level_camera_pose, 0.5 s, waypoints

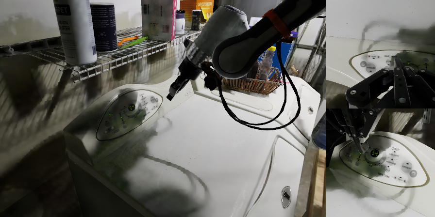R 44 348 665, -43 89 18, -45 -4 -89, 0. Camera 498, 3 51 86, 100 -5 0
R511587416457589518455496411000

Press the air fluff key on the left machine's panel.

R499590419450583523456499410000
